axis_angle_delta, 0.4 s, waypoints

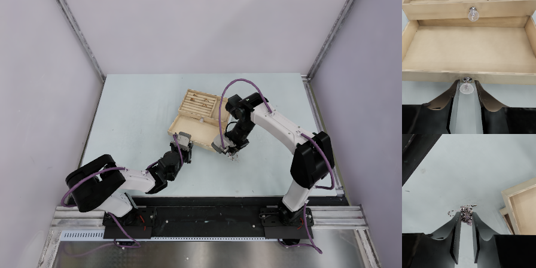R 214 -91 147, -36 40 -84, 73 69 1, 15. L 278 75 102, 91 -37 -18, -37 -93 0, 18. Camera -181 14 952, 51 1 -86, 0 -100 -1

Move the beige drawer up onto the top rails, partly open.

right position: 0.0 0.0 0.0; rotation: -0.97 -0.24 0.05 0.1; gripper: 0.0
left position: -0.3 0.0 -1.0; rotation: -0.12 0.99 -0.06 2.0; gripper: 0.0
